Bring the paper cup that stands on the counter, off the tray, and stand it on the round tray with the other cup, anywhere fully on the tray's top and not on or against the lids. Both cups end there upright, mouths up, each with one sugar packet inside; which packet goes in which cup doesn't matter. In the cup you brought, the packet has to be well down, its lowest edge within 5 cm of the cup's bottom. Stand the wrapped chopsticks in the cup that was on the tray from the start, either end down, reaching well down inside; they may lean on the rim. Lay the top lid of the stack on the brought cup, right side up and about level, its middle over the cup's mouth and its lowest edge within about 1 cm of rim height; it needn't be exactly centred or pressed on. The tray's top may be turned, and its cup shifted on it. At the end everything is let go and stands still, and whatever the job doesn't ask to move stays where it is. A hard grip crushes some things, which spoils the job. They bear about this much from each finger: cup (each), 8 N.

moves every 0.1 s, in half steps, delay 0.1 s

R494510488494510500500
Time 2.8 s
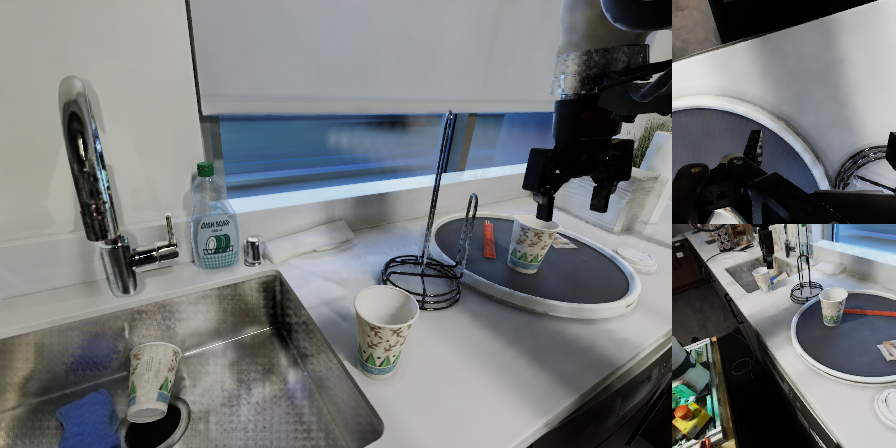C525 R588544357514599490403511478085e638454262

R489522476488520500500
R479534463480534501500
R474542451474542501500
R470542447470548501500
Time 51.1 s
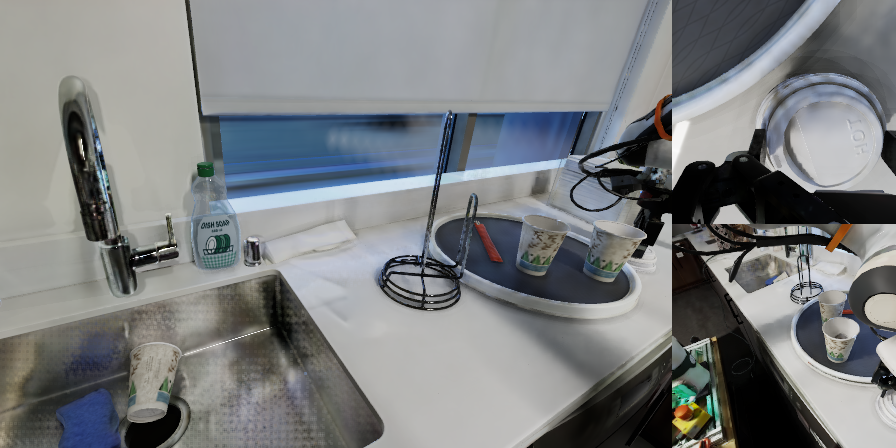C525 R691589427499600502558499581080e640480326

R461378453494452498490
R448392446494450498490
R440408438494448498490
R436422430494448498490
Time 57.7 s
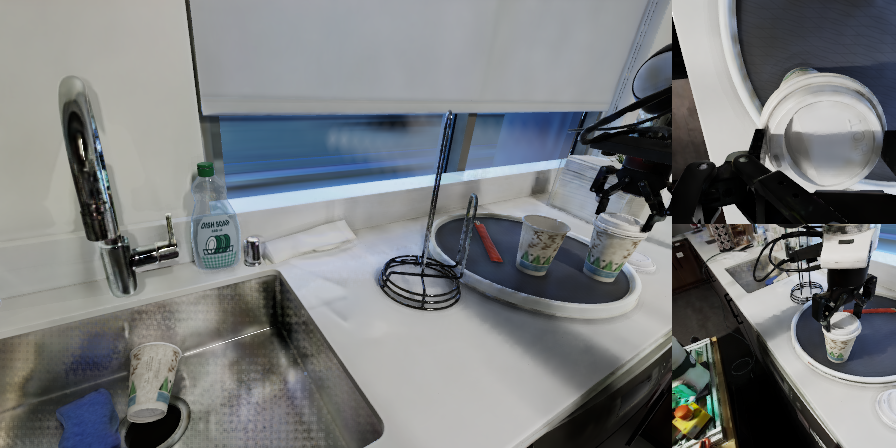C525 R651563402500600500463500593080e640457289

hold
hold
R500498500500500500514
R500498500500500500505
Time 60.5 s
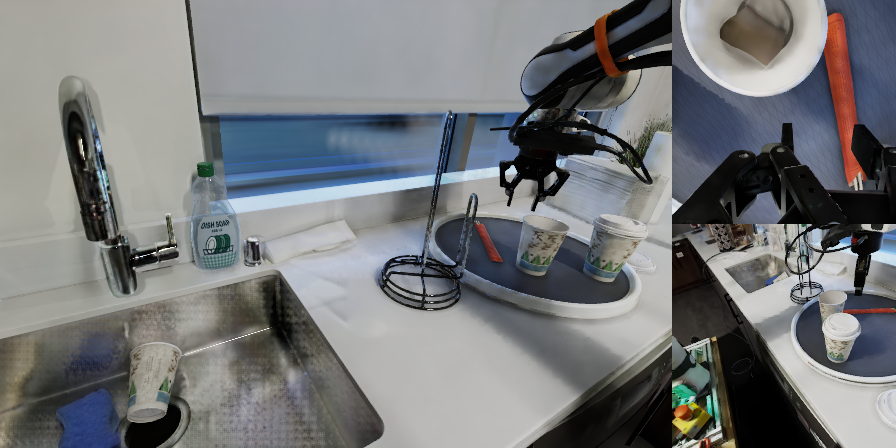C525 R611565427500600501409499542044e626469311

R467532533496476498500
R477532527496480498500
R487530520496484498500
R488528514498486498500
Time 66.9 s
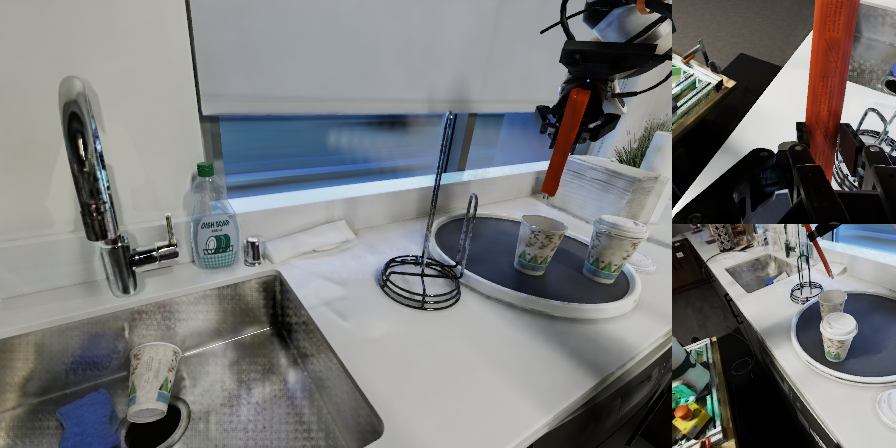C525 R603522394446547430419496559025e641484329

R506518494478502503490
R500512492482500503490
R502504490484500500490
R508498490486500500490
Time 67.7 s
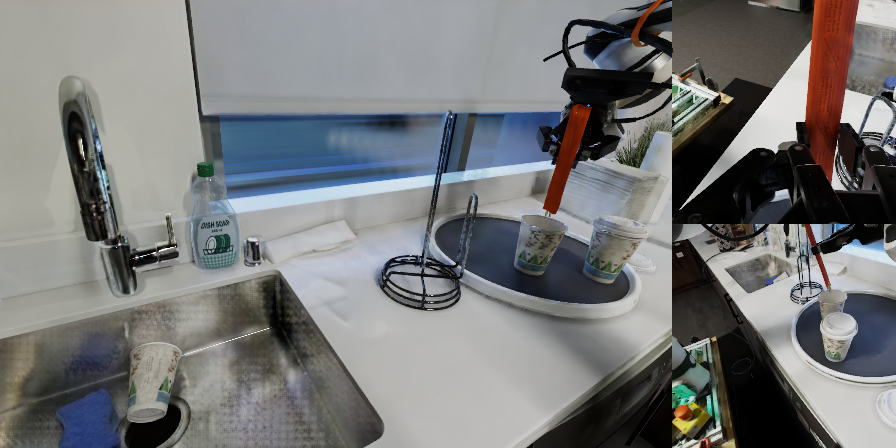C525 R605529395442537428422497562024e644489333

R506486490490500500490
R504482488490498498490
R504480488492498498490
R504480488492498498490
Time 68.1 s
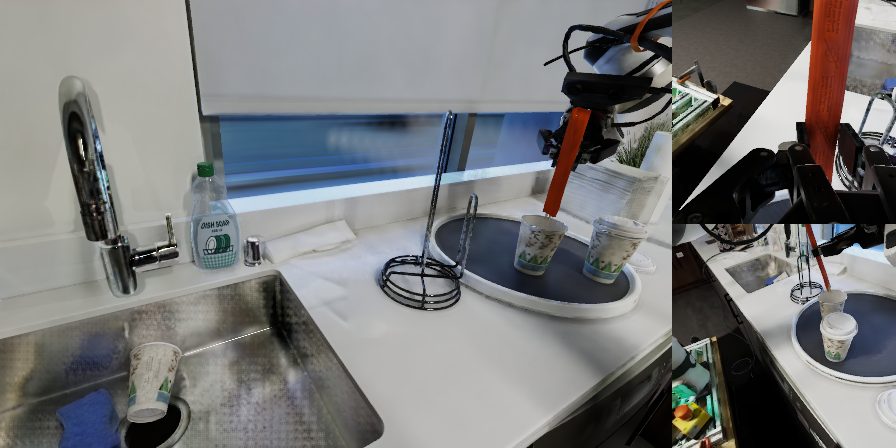C525 R606530395441536428422497562024e645490333

R504480488492498498490
R504482490494500496490
R502488496
R500492498
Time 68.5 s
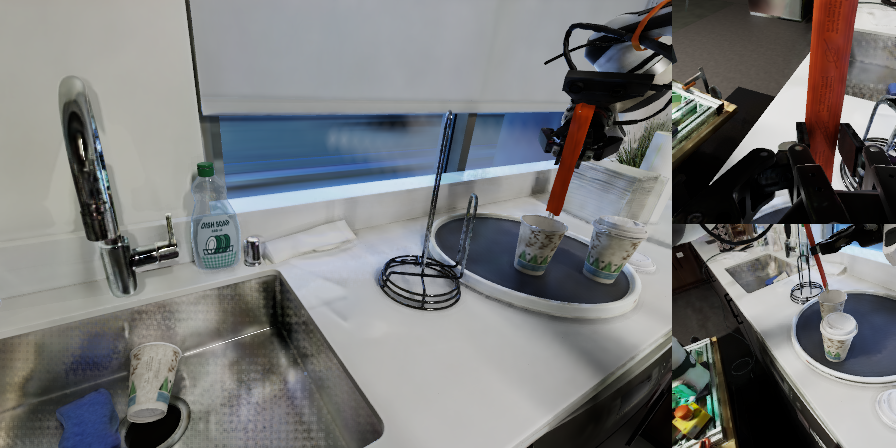C525 R606528394442534426421499562024e645490333

R500496498
hold
hold
hold
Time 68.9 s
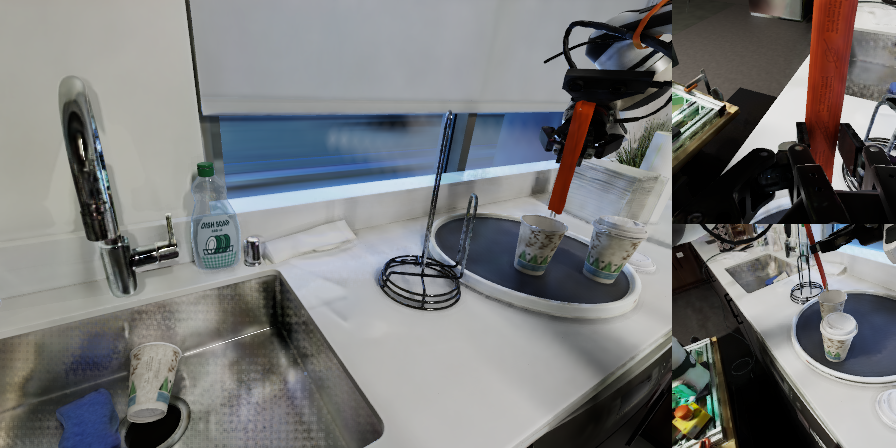C525 R606528394442534426422500562024e645490334

R502524504
R506550510
R508578516
R513604522
R513606522
R515606522
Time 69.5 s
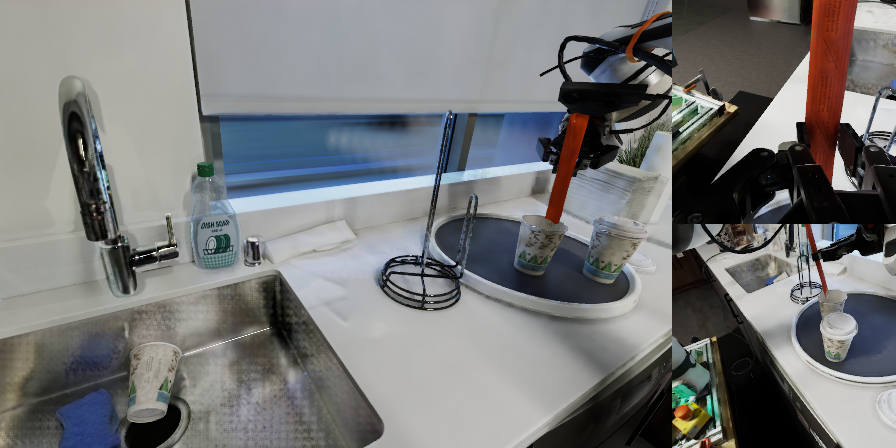C525 R607535395441532426422501563024e645493335

R515600520508496500490
R515588520508496500490
R515578520510496498490
R513558518510496498490
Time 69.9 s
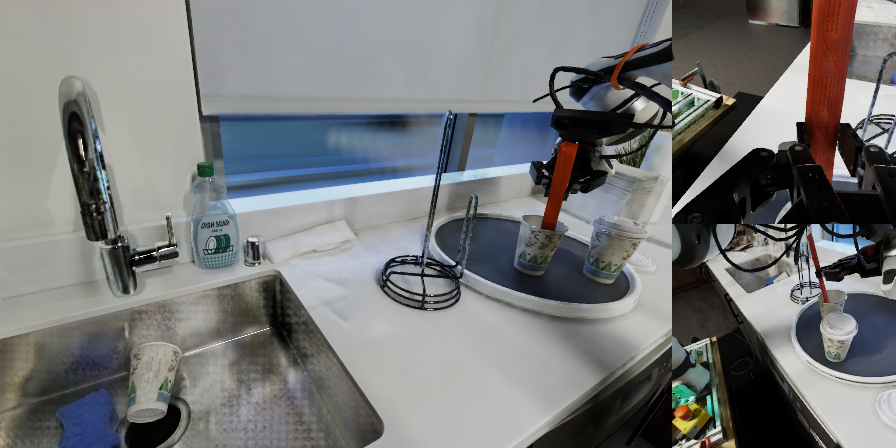C525 R608546397440530426423502563024e646498338

R512542514512496498490
R510530512512496498526
R508524510512496498526
R508524510512496498526
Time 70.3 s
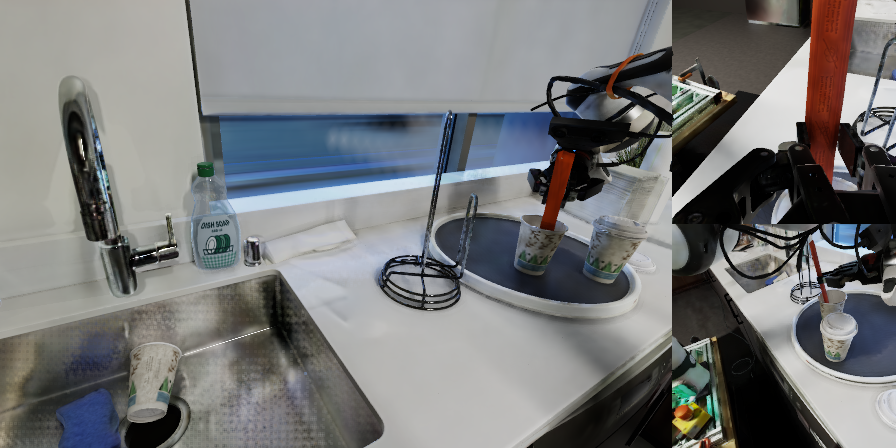C525 R608549397440530426423502563028e646500339

R508524508510496498518
R521512525508496498508
R533498543
R534482553
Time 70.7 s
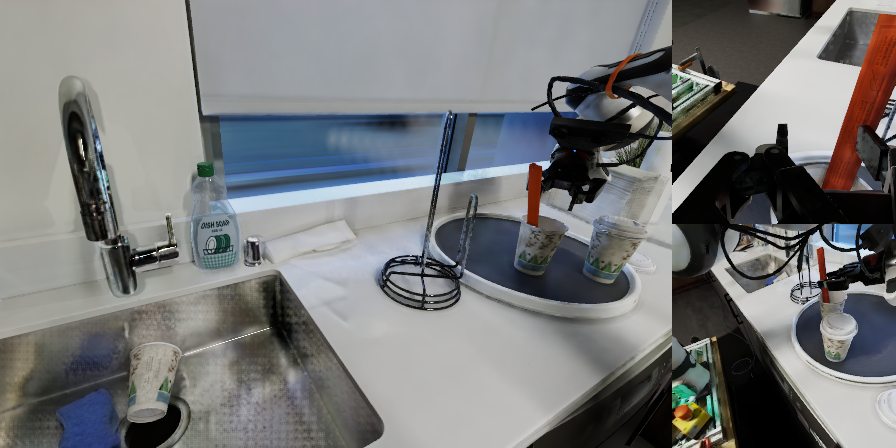C525 R610551399441534427422500562050e647503340

R543470547
R545452543502510502500
R537460533504510502500
R527462519506508500500
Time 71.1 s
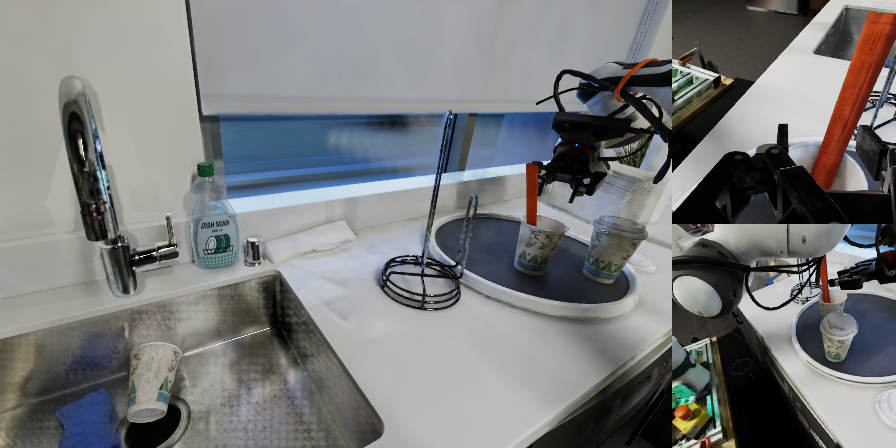C525 R615548406440535428423498564050e652517344

R508472504
R492484496
R484492491494498500500
R486494488492498500500
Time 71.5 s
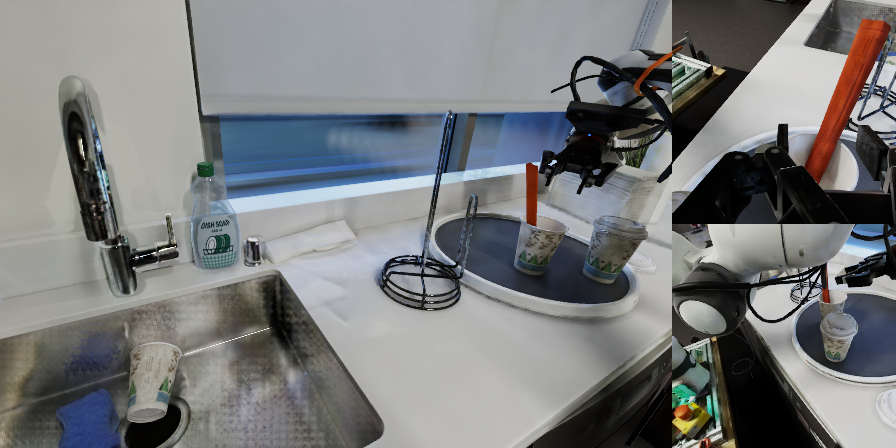C525 R619545409437538432425496566050e655522345

R488496490492498500500
R494498494
hold
R504498500
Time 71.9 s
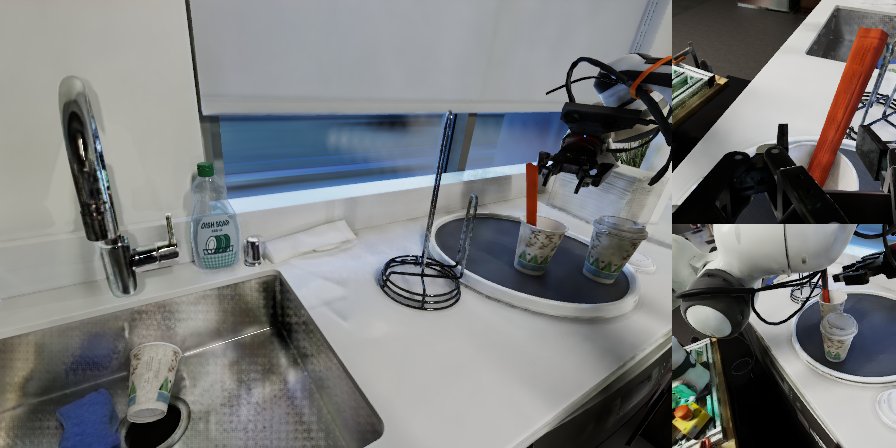C525 R617544408438535430425497566050e654524345

R504496500
R504498500
hold
hold
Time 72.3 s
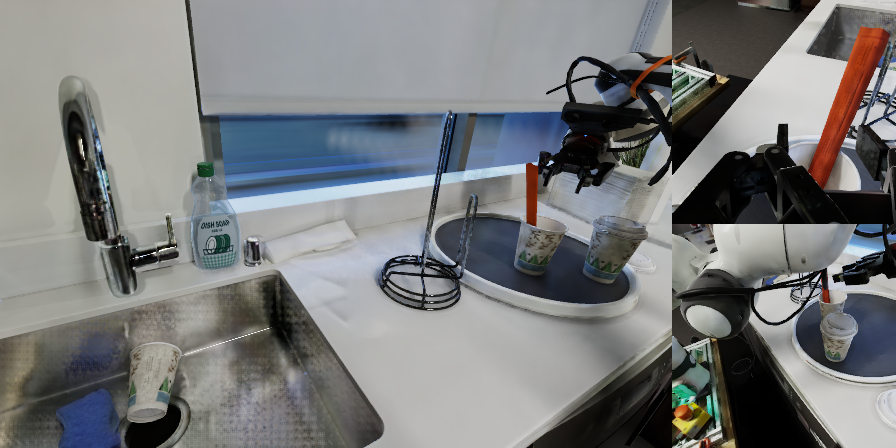C525 R617544408438536430425498566050e654525345

hold
hold
hold
hold
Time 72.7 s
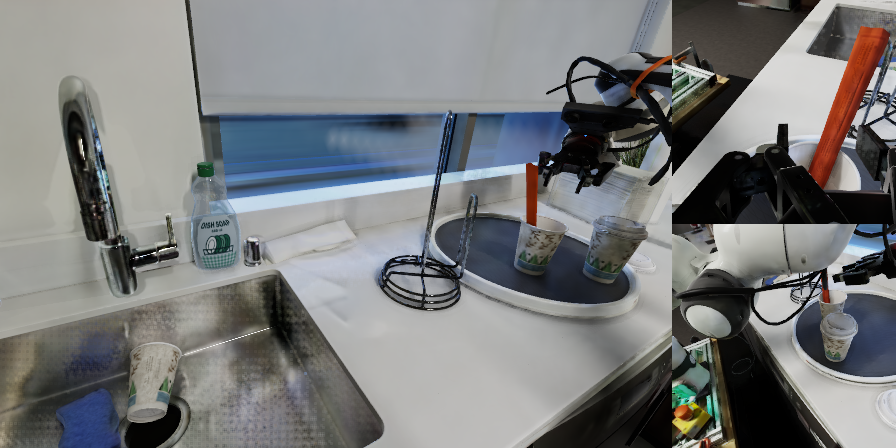C525 R617544408438536430425498566050e654525345

hold
hold
hold
hold
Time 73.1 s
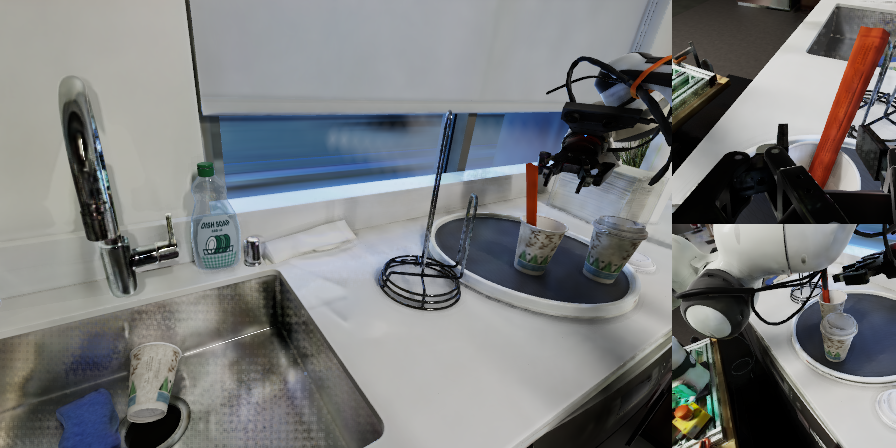C525 R617544408438536430425498566050e654525345

hold
hold
hold
hold
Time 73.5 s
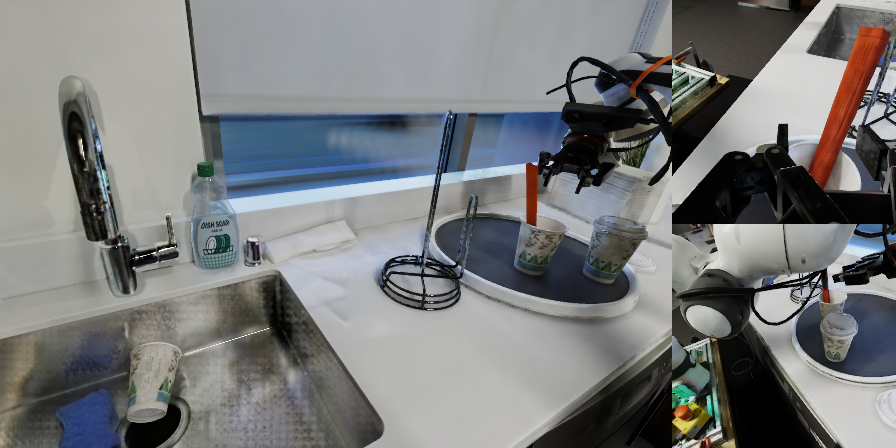C525 R617544408438536430425498566050e654525345

done
